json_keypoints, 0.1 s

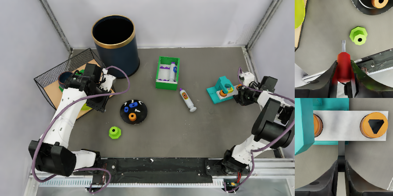R 343 -423 44, 61 20 -76, 31 -95 0, 12. L 222 265 188, 25 -10 -96, -41 -91 -1, 22. Camera -157 31 965, 48 3 -87, 1 -100 -3
{"right": {"points": [269.2, -447.3, 135.7, 337.8, -407.7, 44.2, 347.9, -438.5, 44.1]}, "left": {"points": [193.0, 277.3, 303.6, 213.8, 245.8, 187.8, 231.1, 283.8, 188.1]}}

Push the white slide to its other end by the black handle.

{"right": {"points": [269.4, -448.8, 136.4, 340.7, -416.1, 45.0, 346.8, -435.1, 45.2]}, "left": {"points": [193.0, 277.3, 303.6, 218.3, 255.7, 187.8, 226.6, 273.9, 188.0]}}
